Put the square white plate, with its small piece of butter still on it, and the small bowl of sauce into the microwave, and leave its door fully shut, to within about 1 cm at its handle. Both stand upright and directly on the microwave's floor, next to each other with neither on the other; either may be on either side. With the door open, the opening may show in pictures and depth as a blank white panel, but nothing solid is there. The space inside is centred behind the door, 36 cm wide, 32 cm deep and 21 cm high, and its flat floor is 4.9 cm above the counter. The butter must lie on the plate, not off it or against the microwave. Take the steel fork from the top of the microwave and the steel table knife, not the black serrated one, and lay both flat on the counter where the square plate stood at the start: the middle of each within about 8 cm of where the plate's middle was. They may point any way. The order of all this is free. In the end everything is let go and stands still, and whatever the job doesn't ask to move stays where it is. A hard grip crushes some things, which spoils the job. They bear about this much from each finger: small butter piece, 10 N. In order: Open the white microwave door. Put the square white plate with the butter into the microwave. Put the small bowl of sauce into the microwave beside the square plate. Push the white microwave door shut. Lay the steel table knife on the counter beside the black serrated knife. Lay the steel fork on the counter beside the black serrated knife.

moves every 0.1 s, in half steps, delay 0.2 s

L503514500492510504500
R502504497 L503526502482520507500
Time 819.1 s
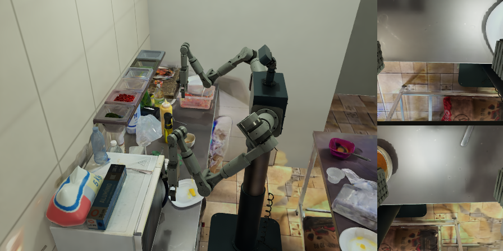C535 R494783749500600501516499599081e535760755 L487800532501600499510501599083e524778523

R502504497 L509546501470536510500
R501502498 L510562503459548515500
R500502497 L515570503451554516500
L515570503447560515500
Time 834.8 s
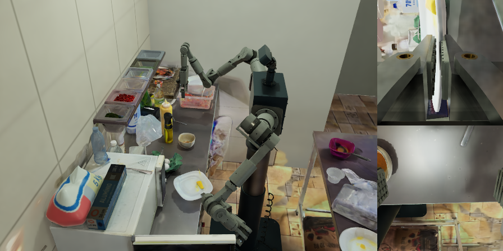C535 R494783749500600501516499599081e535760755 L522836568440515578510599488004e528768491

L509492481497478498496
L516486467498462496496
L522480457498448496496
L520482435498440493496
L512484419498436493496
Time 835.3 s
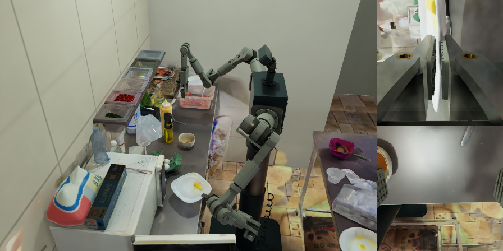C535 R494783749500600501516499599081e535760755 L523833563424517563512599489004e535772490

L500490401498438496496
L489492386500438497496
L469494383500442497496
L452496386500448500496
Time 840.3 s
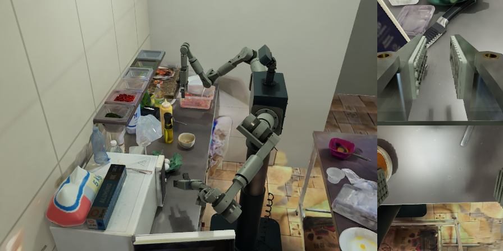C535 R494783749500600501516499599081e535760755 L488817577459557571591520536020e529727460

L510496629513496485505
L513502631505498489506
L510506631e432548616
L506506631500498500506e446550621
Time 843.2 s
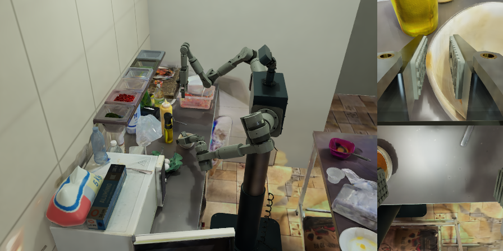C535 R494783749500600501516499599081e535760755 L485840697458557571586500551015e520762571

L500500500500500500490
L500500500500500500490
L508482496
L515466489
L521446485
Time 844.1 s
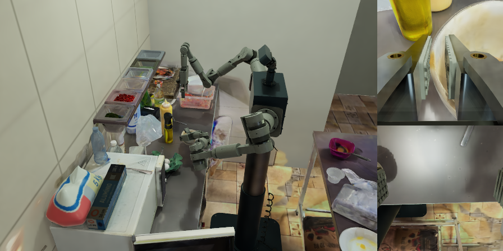C535 R494783749500600501516499599081e535760755 L491829693459558570586500550011e513757567

L500494500
hold
hold
hold
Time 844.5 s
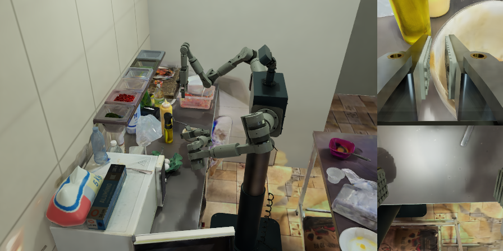C535 R494783749500600501516499599081e535760755 L492825692459558571586500550011e510755565

L510498480
L521494461501502498490
L538490431501506498490
L547488405500508500490
L545490387498508499490
L536490376498506499490
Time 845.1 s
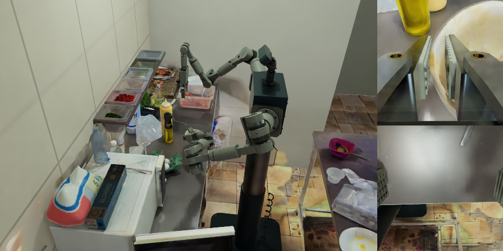C535 R494783749500600501516499599081e535760755 L498823682461557572588500547011e507756554

L514492369e501516362
L499494366e513514353
L480498369
L469498366
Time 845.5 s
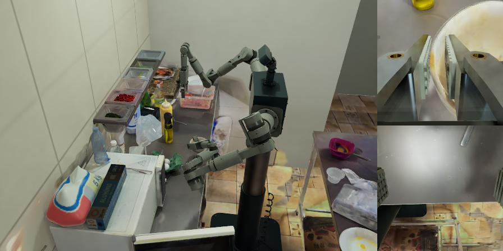C535 R494783749500600501516499599081e535760755 L504821656464558574590500544011e505757529

L464498367
L462502368e545472357
L462502368e559470362
L459498366500494500490
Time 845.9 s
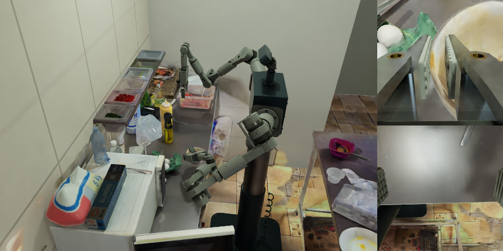C535 R494783749500600501516499599081e535760755 L498819628464557574590500544011e509753499

L461502363498492499490
L463500364498492499490
L466502364499486502490
L469502363499478502490
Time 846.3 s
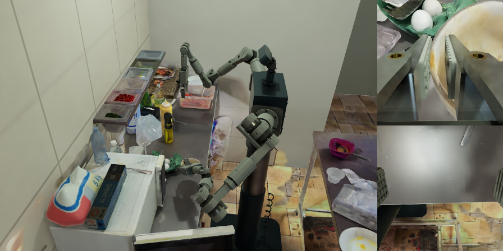C535 R494783749500600501516499599081e535760755 L491818601463557573589500546011e523744473

L477506362498470499490
L479506363498466499490
L486508363498458499490e621496452
L491512362500452497490e620504464
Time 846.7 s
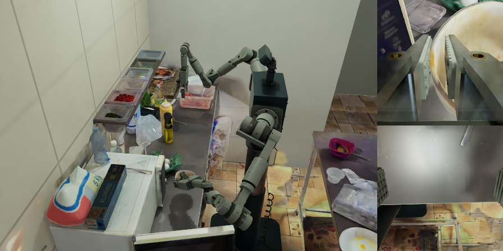C535 R494783749500600501516499599081e535760755 L485818573450557565580500560011e543738456

L494512362502448497490
L490510364500448500490
L478512375500450497490
L456508384500450500490
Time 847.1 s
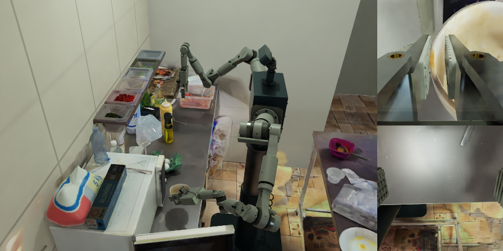C535 R494783749500600501516499599081e535760755 L482820547433558547557501582011e564737449

L424504417500460500490
L402504448501470498490
L382498486502482501490e437540528
L367496509500490503490e423542538
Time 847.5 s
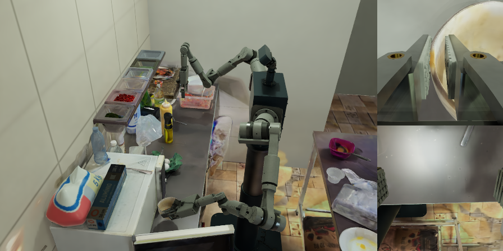C535 R494783749500600501516499599081e535760755 L470822521421559518522501597011e567740450

L371496517502494501490
L380494522502496501490
L415506512
L444518509
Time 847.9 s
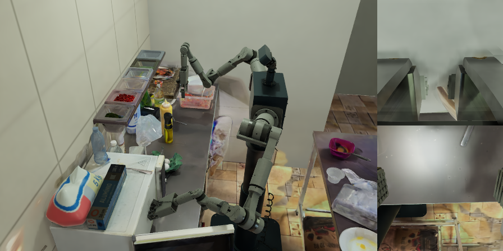C535 R494783749500600501516499599081e535760755 L444823521420559511514501599011e552747457

L468524506e490528525
L482526504e499528519
L492514501502498501522
L499504502499500502522
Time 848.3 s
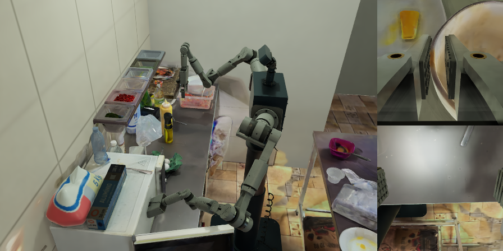C535 R494783749500600501516499599081e535760755 L433826522419558510514501599011e545751462

L500502500498500499520
L500500500500500500506
hold
hold
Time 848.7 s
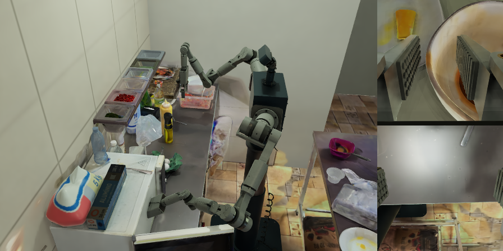C535 R494783749500600501516499599081e535760755 L432827524419557511513500599031e545753463

hold
hold
L517488497
L532476496
L553470485499496494500
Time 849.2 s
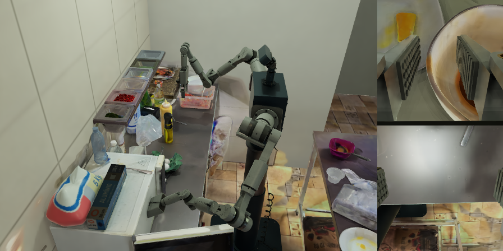C535 R494783749500600501516499599081e535760755 L432827524418557511513500599031e545753463

L570466475498490489500
L581486453495478476493
L594504432494466464493
L588494430497464460488
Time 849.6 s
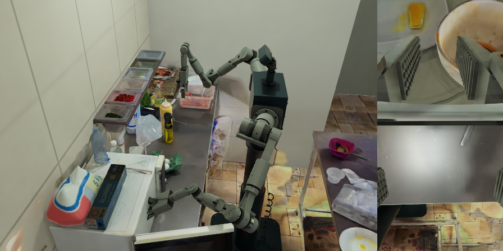C535 R494783749500600501516499599081e535760755 L445821519422563505506500600030e548746458

L581480426498464459494e488468489
L557444428502470464491e495448479
L538420434507476470495
L520394435509482477494
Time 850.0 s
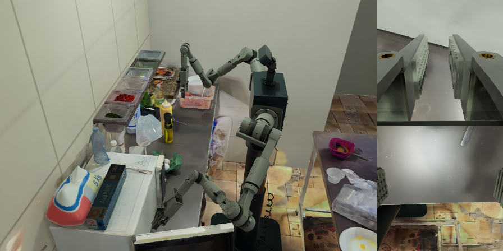C535 R494783749500600501516499599081e535760755 L465820502448584484480506598016e546737454

L512388439510488480500
L510384438511488478500
L508386439513486479500e513428485
L509382437511486481500e511444491
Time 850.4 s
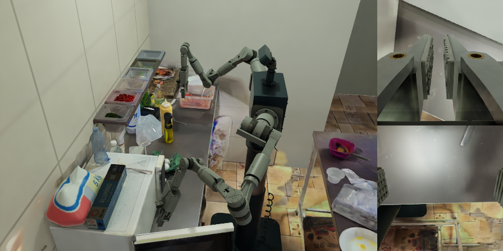C535 R494783749500600501516499599081e535760755 L472799490469594486469504595009e546717448

L512386442513486479500
L524404430510486483500
L532422422509486487500
L554460408504486491491
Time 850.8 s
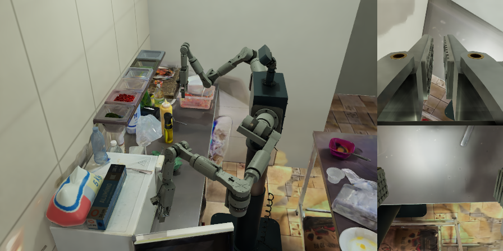C535 R494783749500600501516499599081e535760755 L476779478485598491461502592009e548704446

L565490401502488497491
L578510401501488496500e587498482
L580522405499488494500e577564479
L551516441503492500500
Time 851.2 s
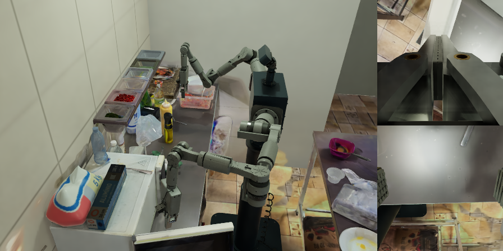C535 R494783749500600501516499599081e535760755 L485768461491599496454500589000e561687443

L534514468
L515504483
L504500495
hold
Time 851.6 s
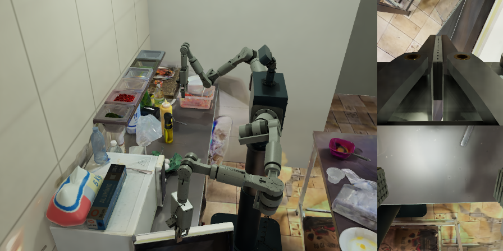C535 R494783749500600501516499599081e535760755 L496771447492600496449500586000e573697440

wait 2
L499522504
L500544510
L503566517
L501578518
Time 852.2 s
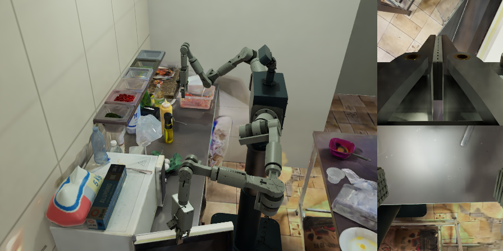C535 R494783749500600501516499599081e535760755 L496774447492600495449500586000e574698440

L502560538
L498536558e483538503
L493518584e470534503
L488506608500504503500
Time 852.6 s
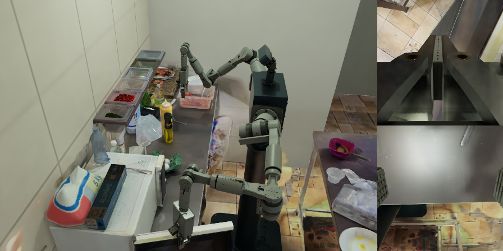C535 R494783749500600501516499599081e535760755 L497787453493600495449500586000e573705440

L481500615499506504500
L477500610499506502500
L465496608498506503500
L457496610498506506500e400562536
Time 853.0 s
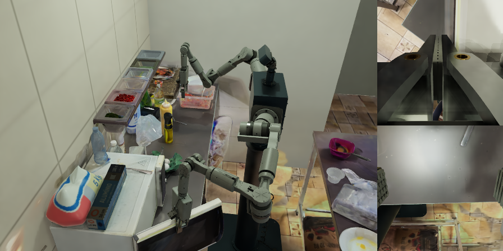C535 R494783749500600501516499599081e535760755 L494789472491600495449500586000e565709441

L449496604499506504500e394576547
L440498602499504504500
L435496596500504507500
L437496583498504506500
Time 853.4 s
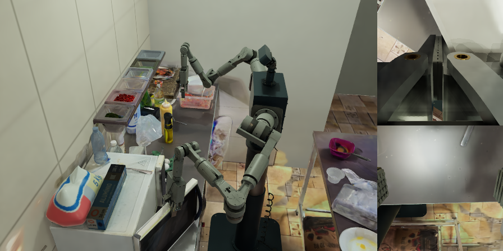C535 R494783749500600501516499599081e535760755 L486789496489599493452501588000e543721450

L447498563e430538558
L455498549500504503500e450532548
L465498534
L470500528
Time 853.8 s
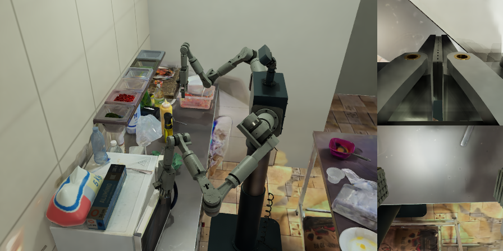C535 R494783749500600501516499599081e535760755 L473789511486599492454500589000e525730462

L475500521499500502500
L476500520
L486500512
L498500503
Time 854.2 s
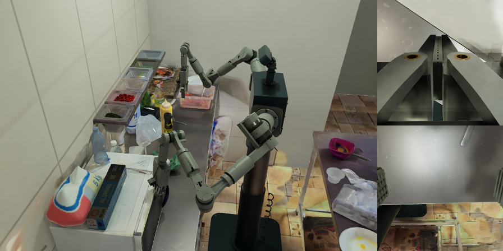C535 R494783749500600501516499599081e535760755 L468789516485599492455500589000e520732467

hold
hold
R505518514500504503495 L502480504500500503500
R507536528504510505495 L506460505
R516564549506518509486 L506434512499502504514
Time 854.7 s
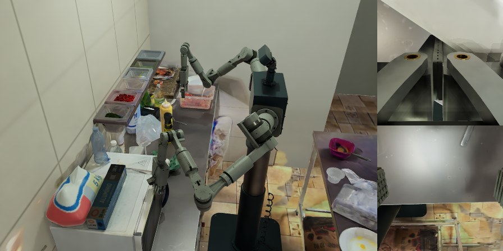C535 R494783749500600501516499599081e535760755 L467789516486599491454501589000e518732469

R520586564506524512490 L505418516498504506506
R509606569506526512484 L481428536499512509509
R492612566506524512492e587560506 L458440551499520509500e449490552
R469612552506520509489e561540498 L435456569499530509515e446498567
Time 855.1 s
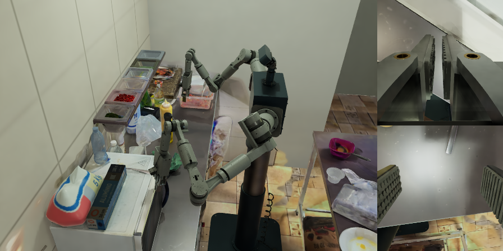C535 R495798760492599506530497595063e548771758 L468775520482598491457500590006e513727472

R447610543504516508495 L419466584500536510515
R443602530504512505492 L415468589500536510524
R442590525502512504500 L414468588497536510516
R459562515500508503500 L423470578499534509521
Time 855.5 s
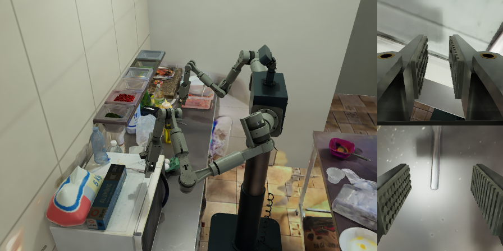C535 R486821772484598512544496590049e559780756 L453766535474596496479499598021e503725484

R474542508 L431472571499530509513
R488518503 L452482549498520506513e479496546
R497504500 L468488534500512503507e486500537
L487494518502506501505
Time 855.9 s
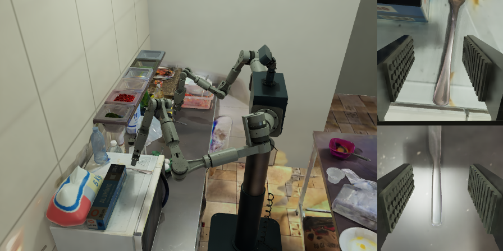C535 R478834776483598514549496587046e559780753 L437760550467594501503500600042e495721496

L496498505
hold
hold
R502520497 L502516501499504492500
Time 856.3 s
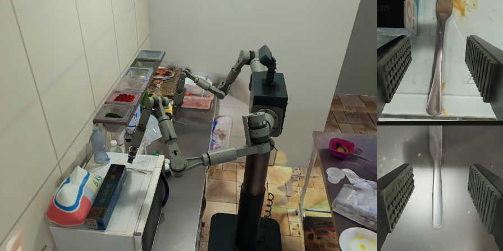C535 R478834776483598513549496587046e558780753 L435759553466594503507500600046e494721500

R502540494 L502532501497510480500
R505564494496498502500 L500554503497512473500
R505576496495498504500 L500568503497514470500
R510566497 L500558503497508480500
R506544499497500500500 L500542500
